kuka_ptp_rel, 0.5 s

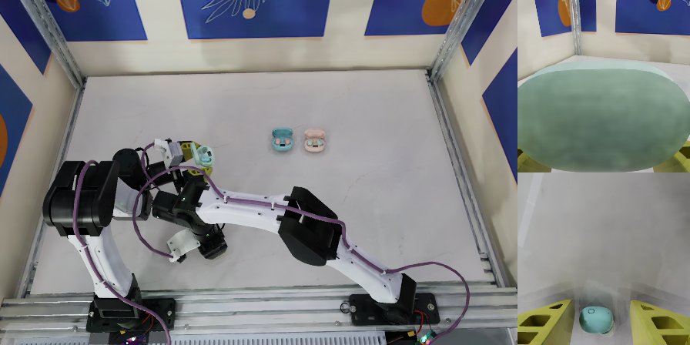R joints 70 141 120 -72 2 -49, 169 127 13, 1 -4 -100, 87 49 -1, 36. L joints -2 109 30 79 69 0, 343 135 138, 33 -95 -1, -95 -33 1, 58. Camera -179 -1 959, 51 0 -86, -2 -100 -2

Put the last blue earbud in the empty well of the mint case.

R: PTP_REL {A1 0.02, A2 -0.03, A3 -0.30, A4 0.65, A5 -0.05, A6 0.03}
R: GRIP(27.1)
L: GRIP(47.2)
